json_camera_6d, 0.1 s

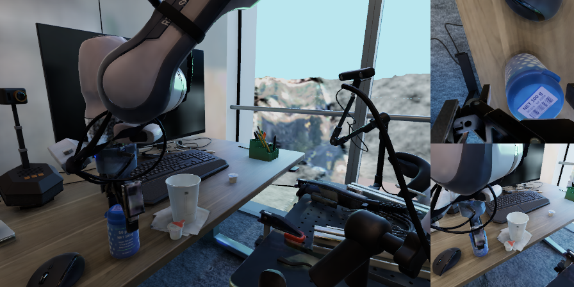R -187 160 492, 0 97 23, -66 -17 73, 88. Camera 340, 0 -97 -23
{"arm": {"position": [-0.187, 0.160, 0.492], "rotation": [-0.747, 0.155, -0.646, -0.665, -0.173, 0.727], "gripper": 0.088}}

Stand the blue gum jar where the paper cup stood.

{"arm": {"position": [-0.188, 0.157, 0.492], "rotation": [-0.749, 0.153, -0.644, -0.662, -0.173, 0.729], "gripper": 0.088}}
